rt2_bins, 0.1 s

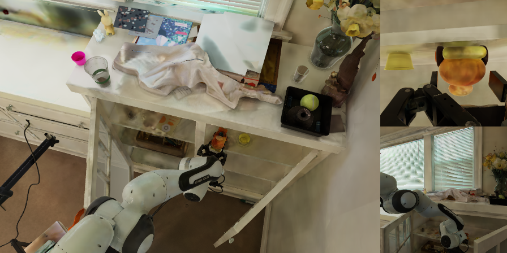R 838 78 -332, 85 31 -42, -34 94 0, 69. Camera 385 -172 887, 32 31 -89, 69 -72 0

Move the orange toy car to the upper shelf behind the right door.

0 128 128 128 128 128 128 174
